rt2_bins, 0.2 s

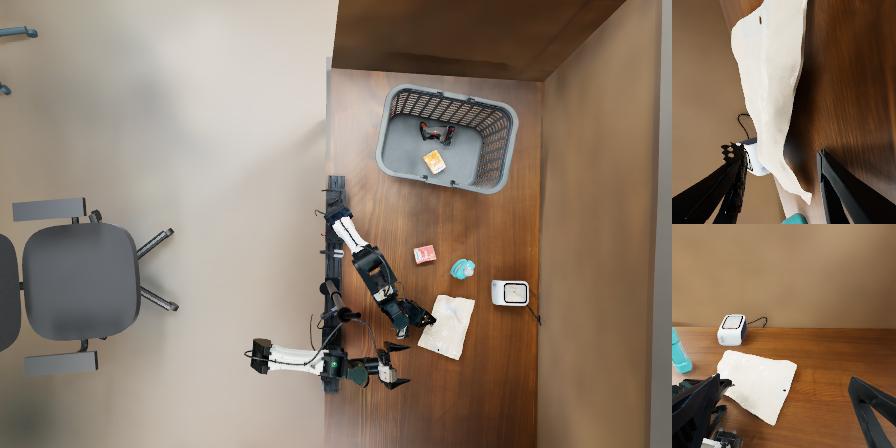R 248 -247 185, 100 7 -6, 7 -100 -3, 104. L 351 -111 35, 87 -28 -42, -35 26 -90, 57. Camera -56 186 2009, 3 2 -100, 100 3 3

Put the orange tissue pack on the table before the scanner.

0 128 128 128 128 128 128 1 111 141 136 128 132 130 55
